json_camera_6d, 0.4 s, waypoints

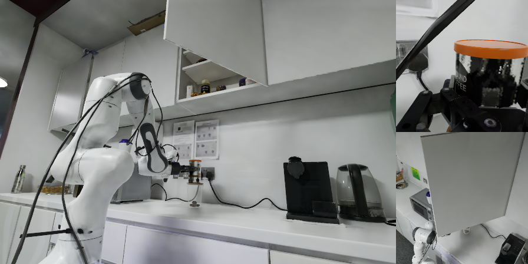R -9 225 1149, 91 13 40, 42 -23 -88, 73. Camera 130, 3 -96 26
{"arm": {"position": [-0.009, 0.225, 1.149], "rotation": [0.019, -0.966, 0.258, 0.420, -0.226, -0.879], "gripper": 0.073}}

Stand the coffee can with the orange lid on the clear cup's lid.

{"arm": {"position": [-0.009, 0.226, 1.149], "rotation": [0.019, -0.966, 0.258, 0.420, -0.226, -0.879], "gripper": 0.088}}
